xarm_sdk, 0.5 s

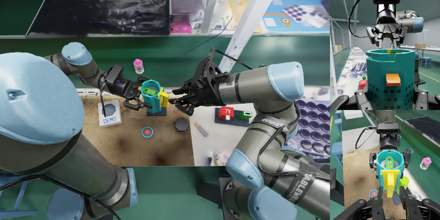R 327 -22 296, 27 71 -65, 93 -36 0, 34. L 355 50 234, -37 -93 0, -93 37 0, 69. Camera 72 7 749, 41 1 -91, 0 -100 -1
right.set_servo_cartesian([326.9, -21.6, 296.0, -179.7, -49.7, 68.7])
right.set_gripper_position(330)
left.set_servo_cartesian([354.7, 50.3, 233.5, 37.5, -89.7, 30.9])
left.set_gripper_position(672)

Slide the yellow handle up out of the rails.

right.set_servo_cartesian([332.4, -7.3, 283.7, -179.4, -50.5, 68.0])
left.set_servo_cartesian([354.8, 50.1, 233.5, 37.6, -89.7, 30.8])
left.set_gripper_position(282)
